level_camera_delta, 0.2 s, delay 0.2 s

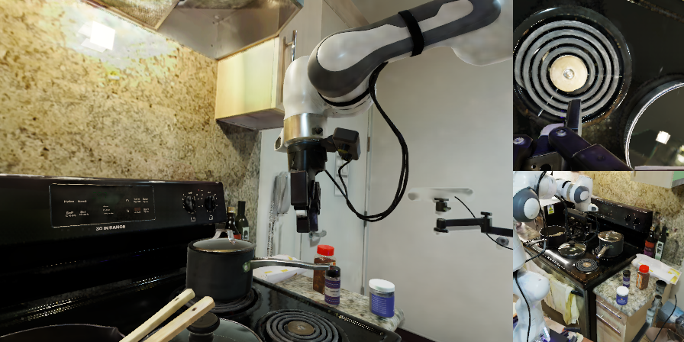R 102 92 494, 4 99 -16, -39 -13 -91, 81. Camera 360, 0 -3 100, 100 -5 0

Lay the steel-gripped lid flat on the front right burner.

R448496567510505507494
